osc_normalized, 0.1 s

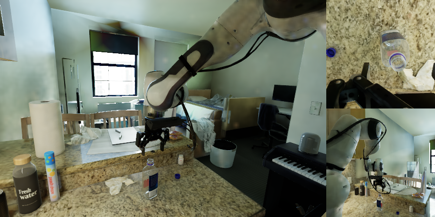R 567 182 213, 0 0 -100, -3 100 0, 89. Camera -15 469 541, 85 -48 -19, -49 -87 3

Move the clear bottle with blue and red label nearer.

[0.017, 0.003, -0.033, 0.000, 0.000, 0.000, -1.00]
